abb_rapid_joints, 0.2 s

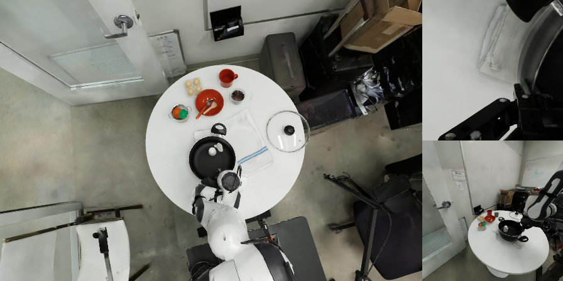R joints 18 33 -10 -139 38 171 45, 458 6 100, 2 2 -100, 96 28 3, 4. Camera 470 65 1287, 17 -4 -99, -27 -96 -1
MoveAbsJ [18.0,32.6,-10.5,-139.3,38.4,171.0,44.6], vmax, fine, tool0;
g_MoveTo 3.8;

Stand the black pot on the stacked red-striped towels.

MoveAbsJ [16.1,33.9,-8.4,-137.9,39.9,173.2,43.4], vmax, fine, tool0;
g_MoveTo 0.0;
